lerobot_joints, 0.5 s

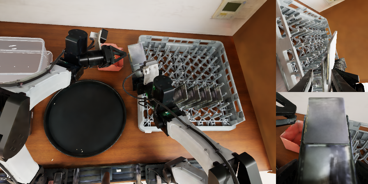R joints 19 77 32 24 3 -3, 385 -127 184, 90 25 -35, 29 -95 6, 73. L joints -19 110 70 18 46 -49, 441 -44 210, 35 -90 -25, -30 -36 89, 24. Camera 48 -12 760, 39 -15 -91, -3 -99 15
{"right_j1.pos": 18.5, "right_j2.pos": 76.9, "right_j3.pos": 32.0, "right_j4.pos": 23.7, "right_j5.pos": 3.3, "right_j6.pos": -3.1, "right_grip.pos": 78, "left_j1.pos": -19.4, "left_j2.pos": 110.0, "left_j3.pos": 69.9, "left_j4.pos": 18.3, "left_j5.pos": 45.5, "left_j6.pos": -49.2, "left_grip.pos": 26}

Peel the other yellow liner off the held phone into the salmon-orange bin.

{"right_j1.pos": 18.5, "right_j2.pos": 76.9, "right_j3.pos": 31.6, "right_j4.pos": 24.2, "right_j5.pos": 4.0, "right_j6.pos": -3.1, "right_grip.pos": 57, "left_j1.pos": -20.6, "left_j2.pos": 111.5, "left_j3.pos": 74.0, "left_j4.pos": 18.5, "left_j5.pos": 43.1, "left_j6.pos": -50.3, "left_grip.pos": 27}
